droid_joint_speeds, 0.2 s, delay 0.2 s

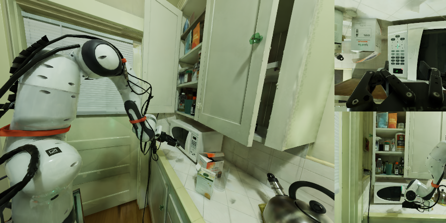R joints 19 9 -7 -136 -117 134 146, 624 1 172, 78 -51 -37, 54 84 -1, 70. Camera 59 -418 496, 71 69 -13, 70 -71 7

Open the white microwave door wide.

[-0.07, 0.08, -0.01, 0.11, -0.28, 0.14, 0.12, 0.21]
